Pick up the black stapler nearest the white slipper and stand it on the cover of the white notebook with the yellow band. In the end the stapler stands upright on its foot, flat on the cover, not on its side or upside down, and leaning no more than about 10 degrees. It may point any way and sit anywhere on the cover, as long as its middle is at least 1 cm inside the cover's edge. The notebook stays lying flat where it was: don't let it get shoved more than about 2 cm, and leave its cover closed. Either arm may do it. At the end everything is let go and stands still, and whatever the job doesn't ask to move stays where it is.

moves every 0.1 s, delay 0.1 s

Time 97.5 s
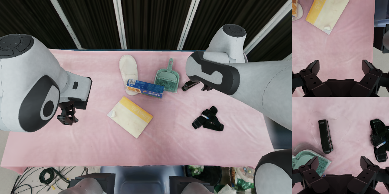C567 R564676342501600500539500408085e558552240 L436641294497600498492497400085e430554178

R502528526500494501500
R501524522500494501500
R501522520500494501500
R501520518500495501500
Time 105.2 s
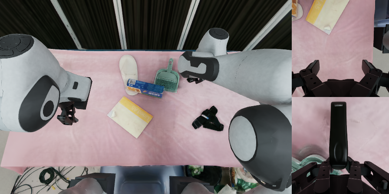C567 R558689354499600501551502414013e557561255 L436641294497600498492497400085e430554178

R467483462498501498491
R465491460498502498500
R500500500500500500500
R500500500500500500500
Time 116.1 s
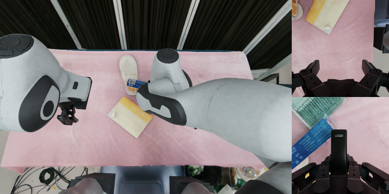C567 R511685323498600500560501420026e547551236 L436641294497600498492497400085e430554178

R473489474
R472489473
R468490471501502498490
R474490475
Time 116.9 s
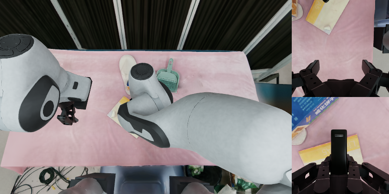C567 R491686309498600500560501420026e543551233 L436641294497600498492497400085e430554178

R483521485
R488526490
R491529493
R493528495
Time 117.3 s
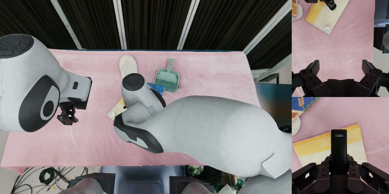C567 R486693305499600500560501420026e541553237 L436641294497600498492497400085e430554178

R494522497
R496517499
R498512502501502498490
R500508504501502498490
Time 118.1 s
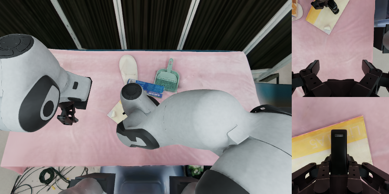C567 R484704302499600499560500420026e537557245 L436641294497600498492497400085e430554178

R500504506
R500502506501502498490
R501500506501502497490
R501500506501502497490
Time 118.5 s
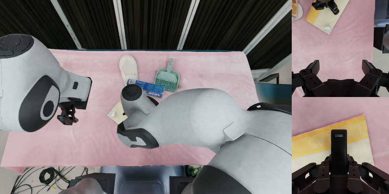C567 R484706302498600499560501420026e537558246 L436641294497600498492497400085e430554178

R501500505501501497490
R501500505
R501500505
R501500504
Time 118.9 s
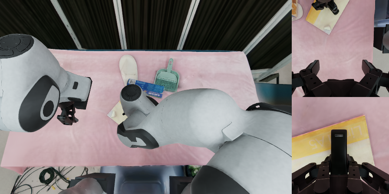C567 R484706302499600500560501420026e536558246 L436641294497600498492497400085e430554178

R501500503
hold
hold
hold
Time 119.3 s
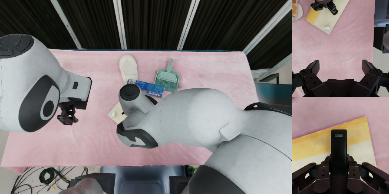C567 R483706304500600501560501420026e535558246 L436641294497600498492497400085e430554178

hold
hold
hold
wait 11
R501500500500500500524
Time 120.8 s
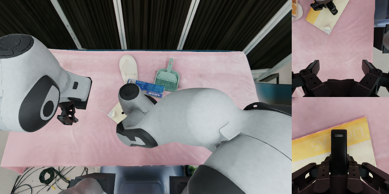C567 R484706304501600501559500420026e535558246 L436641294497600498492497400085e430554178

R500499501500500500524
R500497501500500500540
R498493502500500501537
R496475502501500502540
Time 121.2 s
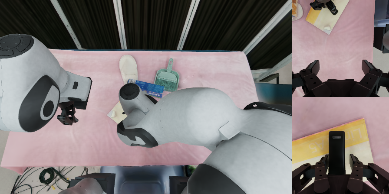C567 R485707303502600499559498419051e536558246 L436641294497600498492497400085e430554178

R495458503501500502534
R494441503501500502525
R492429501501500503516
R492433499502499503508
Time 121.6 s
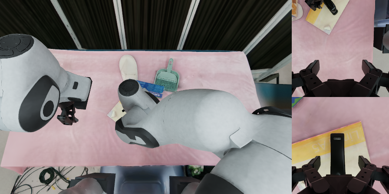C567 R485700304503600499559497419081e537556242 L436641294497600498492497400085e430554178

R493443496502499504500
R494462495501499503500
R495478494500499503500
R496488494500499503500
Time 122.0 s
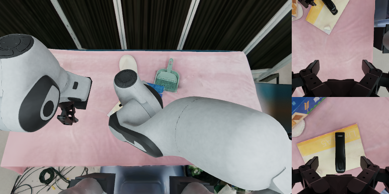C567 R485686305504600501558499419085e541551233 L436641294497600498492497400085e430554178

R495493494499499504500
R494493495500499504500
R494492495500499504500
R495492496500499503500
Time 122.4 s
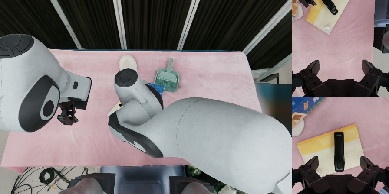C567 R485685305503600500559498419085e541551232 L436641294497600498492497400085e430554178

R497493497
R499495499
R500498499
hold
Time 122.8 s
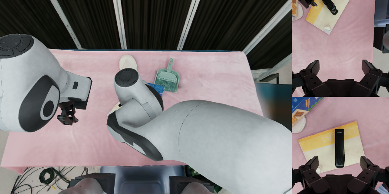C567 R484683304501600500559499420085e542550230 L436641294497600498492497400085e430554178

hold
hold
R499501501
R499501502
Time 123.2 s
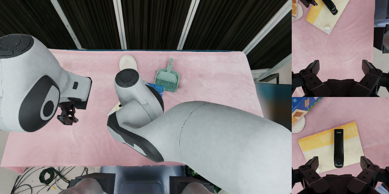C567 R484683303501600500559499420085e542550230 L436641294497600498492497400085e430554178

R499501502
R499501502
R499501502
R499501501
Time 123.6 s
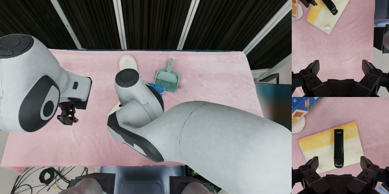C567 R484683304501600500559499419085e542550230 L436641294497600498492497400085e430554178

R499501501
hold
hold
hold
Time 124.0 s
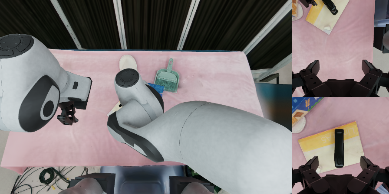C567 R484683304501600500559500419085e542550230 L436641294497600498492497400085e430554178

hold
hold
hold
hold
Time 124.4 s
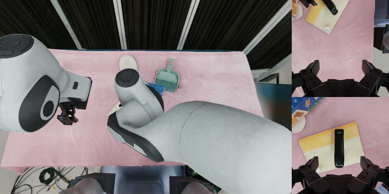C567 R484683304501600500559500419085e542550230 L436641294497600498492497400085e430554178

done
